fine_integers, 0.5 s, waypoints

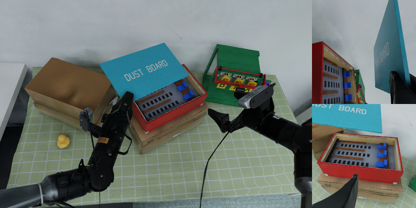R 315 -240 345, 70 51 -50, 59 -81 0, 100. L 315 36 352, 97 -26 -2, -4 -22 98, 5. Camera 5 2 849, 51 -7 -86, 1 -100 9
31527,-24003,34466,-23585,-7749,-13606,9986,31547,3603,35206,14768,8937,11685,499

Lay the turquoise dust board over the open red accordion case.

31574,-24033,34448,-23554,-7770,-13586,10016,30403,504,30218,14654,9551,9706,11
